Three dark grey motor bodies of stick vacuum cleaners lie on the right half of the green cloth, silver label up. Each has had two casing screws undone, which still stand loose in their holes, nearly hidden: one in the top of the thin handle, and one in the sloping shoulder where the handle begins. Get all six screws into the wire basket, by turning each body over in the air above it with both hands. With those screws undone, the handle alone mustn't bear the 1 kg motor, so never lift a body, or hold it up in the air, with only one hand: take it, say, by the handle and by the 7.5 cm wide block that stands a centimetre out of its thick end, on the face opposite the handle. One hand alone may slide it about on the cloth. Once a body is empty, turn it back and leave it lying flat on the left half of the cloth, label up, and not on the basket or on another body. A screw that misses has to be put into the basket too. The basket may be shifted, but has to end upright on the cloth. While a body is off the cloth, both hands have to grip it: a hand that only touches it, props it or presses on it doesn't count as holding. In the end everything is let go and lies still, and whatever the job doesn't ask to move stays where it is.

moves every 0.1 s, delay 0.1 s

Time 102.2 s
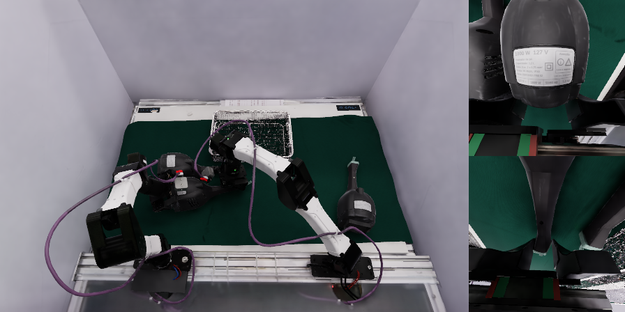C557 R496740360491598481472516595039 L431733346549586516522505403073

R505512492494498497490 L504513490493498496490
R505512492494498497490 L504513490493498496490
R504512493495498498490 L504513490493498496490
R504512493495498498490 L504513490493498496490
R504512493495498498490 L504513490493498496490
R505512493494498497490 L504513490493498496490
R505512492494498497490 L504513490493498496490
R505512492494498497523 L504513490493498496490
R504512493495498498523 L504513490493498496490
R504512493495498498522 L504513490493498495490
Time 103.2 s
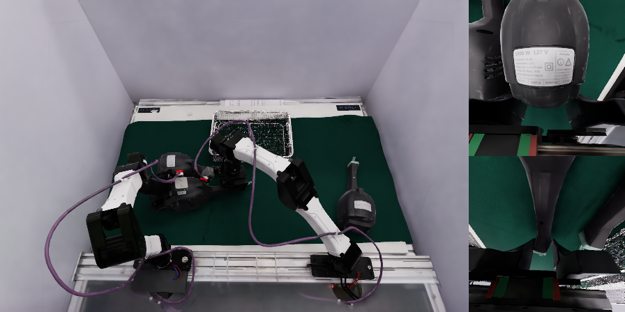C557 R493739356487596477471519594059 L432733348548586517518509402073

R517514506499498493500 L502513483489494494490
R530518518500501490500 L501513480487493494490
R530519517500501490500 L501512481487493495490
R527519515500500490500 L501511481488493496490
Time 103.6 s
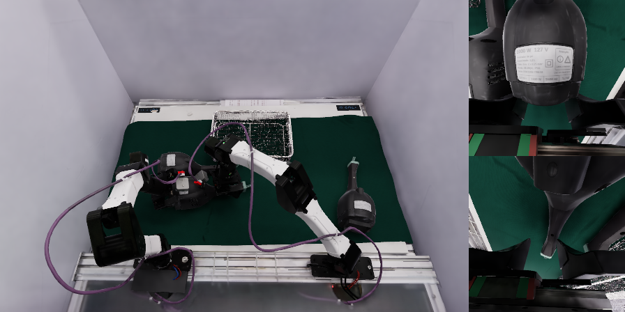C557 R491738354484596475469519593062 L433734349552584517518509402073

R524509511501499490500 L500511482489495499490
R519497506501498491500 L499511482490497501490
R521479506501501493524 L498510483491498501490
R523464506502503495524 L498510485492499502490
